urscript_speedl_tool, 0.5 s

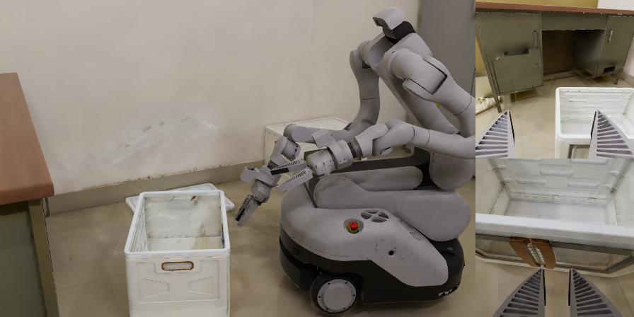R 8 880 1715, -52 84 -11, -19 1 98, 36. L 122 585 1409, -93 37 -8, -9 -1 100, 119. Base. Camera 1133, 0 34 94, 100 0 0

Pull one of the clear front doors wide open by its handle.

speedl(in_tool([-0.004, -0.027, 0.057, -0.07, -0.09, 0.08]), a=5) # right
rq_move(173) # right
speedl(in_tool([0.000, 0.000, 0.000, 0.00, 0.00, 0.00]), a=5) # left
rq_move(2) # left
set_base([0.000, 0.000, 0.000])
